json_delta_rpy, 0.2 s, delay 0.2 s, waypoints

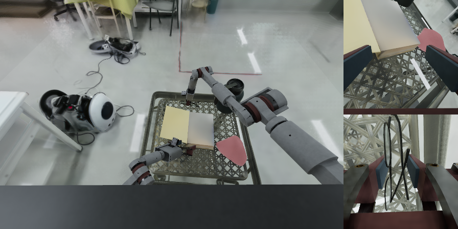R 777 -120 20, 25 0 -97, 94 -23 24, 28. L 423 -86 112, 49 -65 -58, -51 -75 42, 78. Base. Head 0 55. Camera 113 -1 810, 58 0 -82, 0 -100 0

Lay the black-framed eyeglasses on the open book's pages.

{"right": {"position": {"x": -1.9, "y": -0.7, "z": 30.7}, "rotation": {"roll": -0.1, "pitch": 0.6, "yaw": -0.2}, "grip": 0.30}, "left": {"position": {"x": 0.1, "y": -0.7, "z": 0.1}, "rotation": {"roll": -0.3, "pitch": -0.1, "yaw": 0.1}, "grip": 1.00}, "base": {"forward": -0.3, "left": -0.2, "turn_left": 0.0}, "head": {"pan": 0.0, "tilt": -0.1}}
